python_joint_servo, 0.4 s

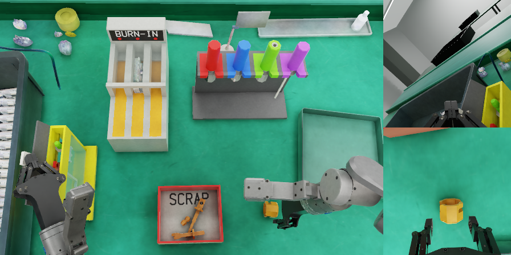R joints 12 59 -46 -116 -12 47 60, 264 -199 55, 2 21 -98, 99 -11 0, 52. L joints 35 29 22 -116 16 12 61, 346 314 227, 90 41 13, 40 -68 -62, 0. Camera 155 24 838, 38 -3 -93, -2 -100 2
right.servo_j([0.206, 1.023, -0.805, -2.033, -0.216, 0.816, 1.044])
right.gripper.move(0.052)
left.servo_j([0.615, 0.504, 0.392, -2.021, 0.281, 0.214, 1.069])
left.gripper.move(0.000)

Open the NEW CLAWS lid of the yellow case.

left.servo_j([0.631, 0.482, 0.364, -2.021, 0.271, 0.169, 1.057])
